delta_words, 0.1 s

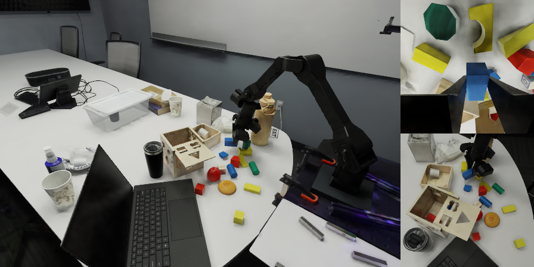R 169 545 816, -25 97 3, -8 1 -100, 26. Camera 618, 1 53 85, 100 -2 0

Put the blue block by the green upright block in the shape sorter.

R left 30 up 43 near 10 tipaway 6 ccw 14 tipright 1 close 7
